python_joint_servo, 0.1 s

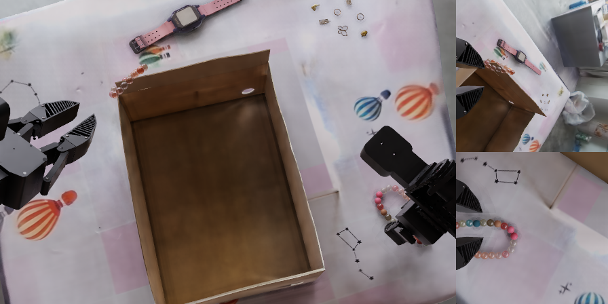R joints -38 -58 82 -106 -90 48 -36, 253 -243 33, 8 3 -100, 49 -87 1, 30. L joints -62 70 -92 -110 61 10 -7, 463 160 242, 48 -65 -59, -80 -60 0, 22. Camera 156 61 966, 28 -9 -96, -29 -96 0
right.servo_j([-0.665, -1.009, 1.435, -1.858, -1.577, 0.833, -0.637])
right.gripper.move(0.030)
left.servo_j([-1.084, 1.223, -1.613, -1.915, 1.065, 0.168, -0.125])
left.gripper.move(0.022)

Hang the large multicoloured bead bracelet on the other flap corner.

right.gripper.move(0.029)
left.servo_j([-1.082, 1.248, -1.617, -1.935, 1.062, 0.163, -0.128])
left.gripper.move(0.023)
